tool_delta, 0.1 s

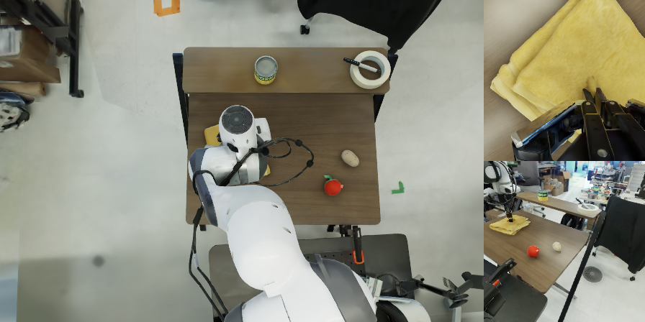R -12 1056 206, -2 100 0, -84 -1 54, 9. Camera 1095, 0 99 16, 100 0 0

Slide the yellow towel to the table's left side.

R525504494501498503491
